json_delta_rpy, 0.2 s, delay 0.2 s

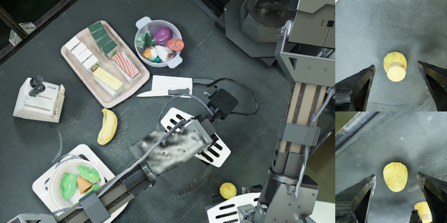R -233 -80 27, 17 -11 -98, 55 83 0, 59. L -85 -105 33, 1 -12 -99, -99 -12 0, 59. Camera -98 -4 706, 15 -16 -97, -71 -70 1

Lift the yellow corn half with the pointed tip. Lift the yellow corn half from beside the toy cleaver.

{"right": {"position": {"x": -0.2, "y": 0.4, "z": 0.0}, "grip": 0.86}, "left": {"position": {"x": -0.1, "y": 0.0, "z": -1.0}, "rotation": {"roll": 0.2, "pitch": -0.4, "yaw": 0.0}, "grip": 0.87}}
